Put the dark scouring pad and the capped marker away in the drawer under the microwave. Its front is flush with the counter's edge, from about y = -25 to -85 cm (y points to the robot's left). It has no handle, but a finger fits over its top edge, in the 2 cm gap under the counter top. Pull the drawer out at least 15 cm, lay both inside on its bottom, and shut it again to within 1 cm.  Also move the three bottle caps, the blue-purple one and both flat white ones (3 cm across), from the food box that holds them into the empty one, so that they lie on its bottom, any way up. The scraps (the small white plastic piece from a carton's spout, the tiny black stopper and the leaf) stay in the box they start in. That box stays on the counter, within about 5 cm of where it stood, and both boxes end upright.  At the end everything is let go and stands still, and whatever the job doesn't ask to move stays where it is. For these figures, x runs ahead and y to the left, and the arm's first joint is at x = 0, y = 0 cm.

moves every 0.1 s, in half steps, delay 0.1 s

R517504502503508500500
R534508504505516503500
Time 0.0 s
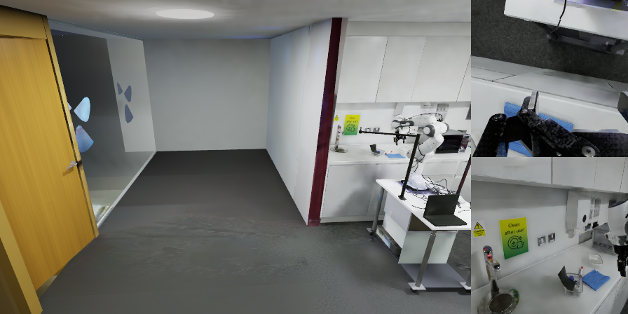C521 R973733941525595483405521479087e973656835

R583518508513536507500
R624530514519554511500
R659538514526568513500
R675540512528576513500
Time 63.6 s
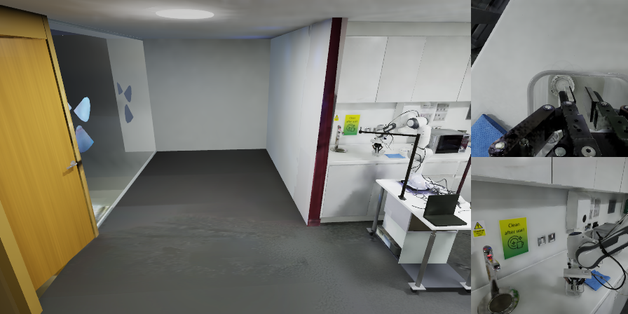C521 R937776989503600495435506576018e968654892

R507520502504492499500
R508508501504492499500
R508504501504492499500
R508502501504492499500
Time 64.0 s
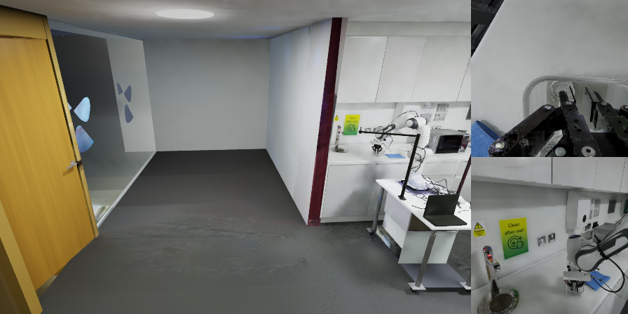C521 R937778989503600494435506576018e967655894

R508502501504492499500
R509502498504494499500
R509502498
R508500497
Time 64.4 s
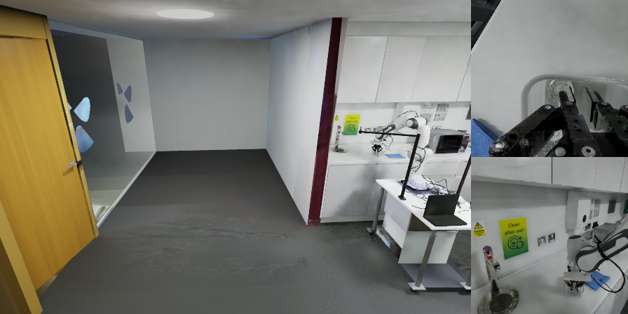C521 R937779989503600496433505574018e967655894

R506496498
R506494498
R503494498
R502496499
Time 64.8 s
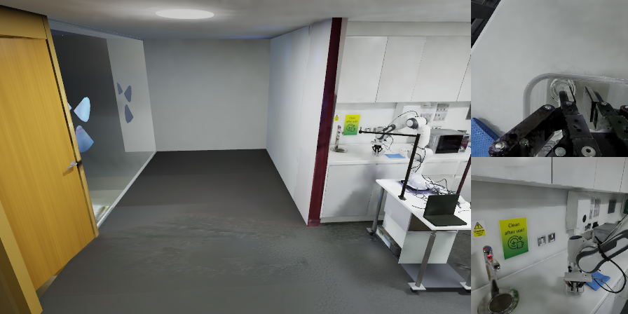C521 R938779989503600496433505574018e968655894

hold
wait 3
R497508500
R496516498
R497522500
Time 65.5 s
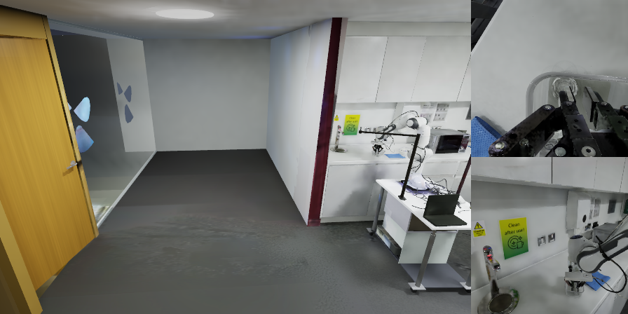C521 R938779988503600497433505574018e968654893

R496526501
R495528504
R494528505
R495526507
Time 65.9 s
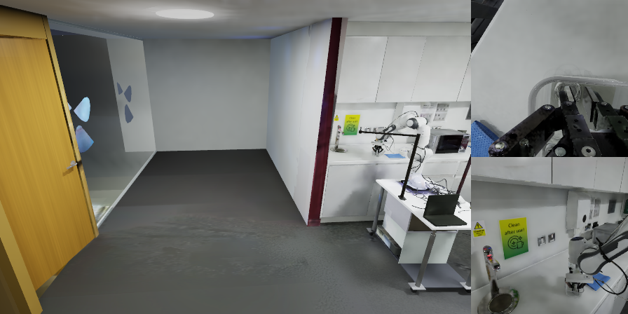C521 R938781988503600497432504574018e968655894

R493522508
R493518508500500500482
R493514508500500500482
R495510507500502500485
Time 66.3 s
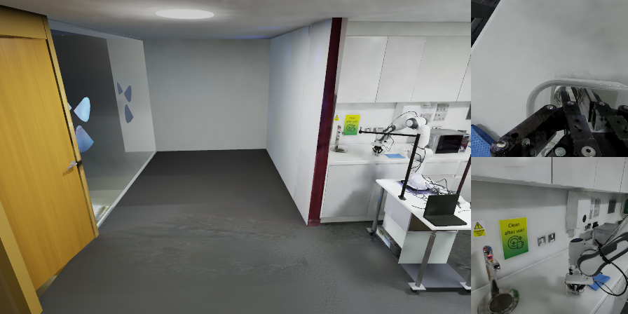C521 R938783988503600497432504573006e967655895

R494508505500502500493
R494508505500502500494
R494508505500502500494
R494508505
R495508504
R495508504
R495508504
R495508504
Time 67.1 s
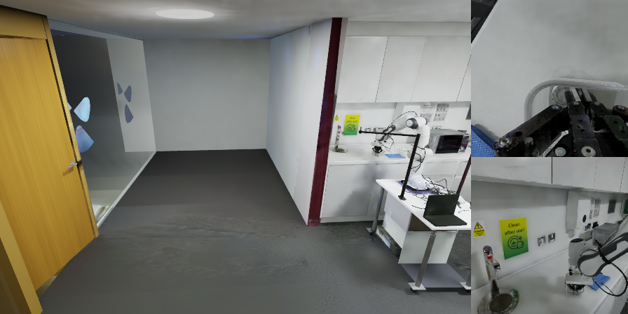C521 R938783988503600497432504574006e967655895

R497508502
R498508501
R498508501
R498508501
R498508501
R498508501
R500508500
R500508500
R500508500
R501490504
R503472508
R503430508
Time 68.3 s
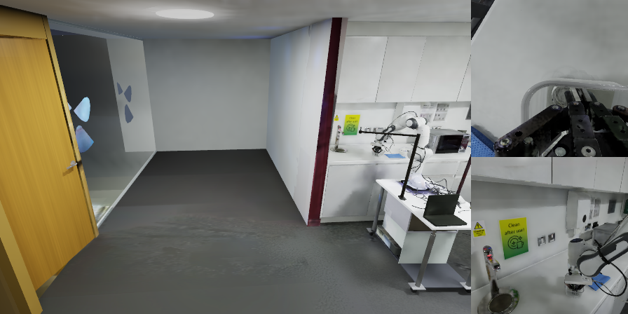C521 R937783989503600498433504574006e967655895

R505388503
R521360501
R537346496498500501494
R581374499502502506494
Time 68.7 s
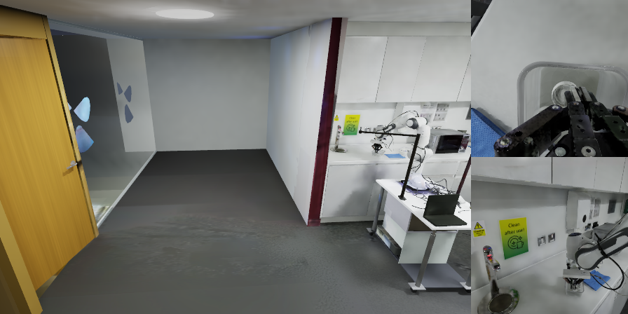C521 R938771993504600498434504575006e969654892

R618410504506502511494
R653446509508502514494
R671472512510502515494
R673482516512502518494
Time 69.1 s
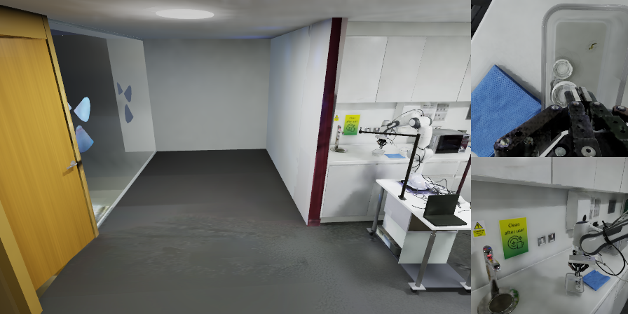C521 R959762998501600503437499577006e972652887

R670484518515500519494
R664484520518500519494
R661484526518500519494
R659486530519500518494
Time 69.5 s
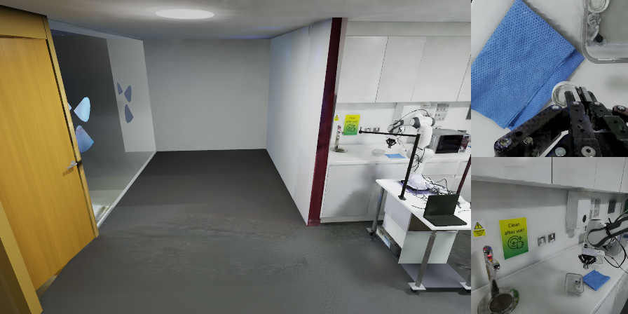C521 R987762999494599510440489579006e977652888

R661488536518500516494
R663492544517500515494
R663498552516500513494
R649506553513498513494
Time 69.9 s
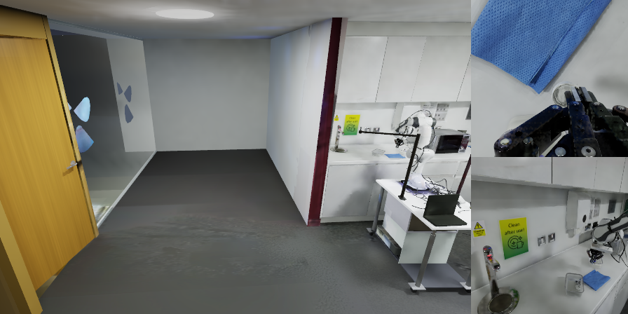C521 R999763999489598517444479580006e982654893

R635514551510496510494
R598512543506494508494
R566504535505492506494
R530490525504492505494
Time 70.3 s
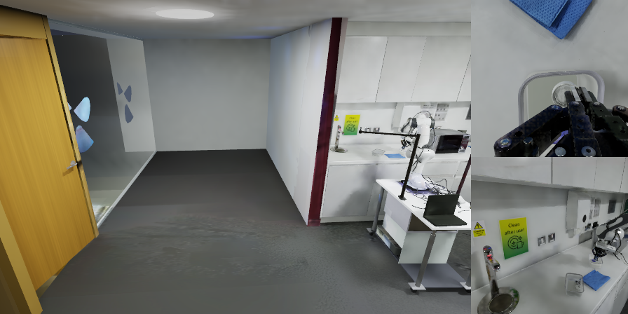C521 R999769999488597520446476581006e987658902

R505478516503492508494
R493470508503492508494
R491468502503492508494
R492468499503492508494
